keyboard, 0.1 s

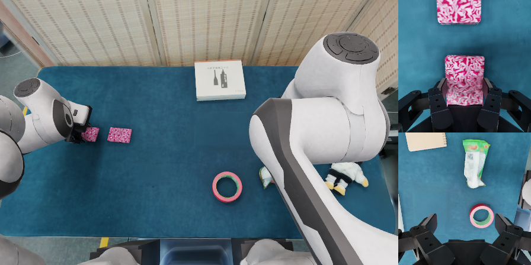R 195 580 211, 0 100 -2, 7 -2 -100, 85. L -463 857 337, 0 100 0, -11 0 -99, 52. Camera 882, -2 93 36, 100 2 0

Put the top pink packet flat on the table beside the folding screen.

L> x40
